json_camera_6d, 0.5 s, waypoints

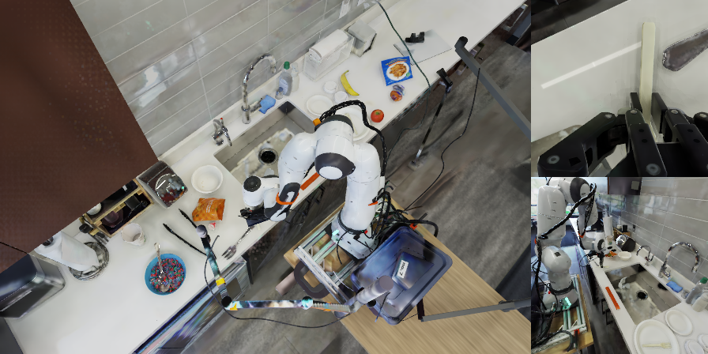R -51 181 1619, 0 46 89, -95 29 -15, 17. Camera 1713, 0 -46 -89
{"arm": {"position": [-0.051, 0.181, 1.619], "rotation": [0.325, 0.842, -0.431, -0.946, 0.289, -0.148], "gripper": 0.017}}

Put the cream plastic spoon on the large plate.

{"arm": {"position": [-0.052, 0.166, 1.589], "rotation": [0.325, 0.841, -0.433, -0.946, 0.288, -0.149], "gripper": 0.000}}
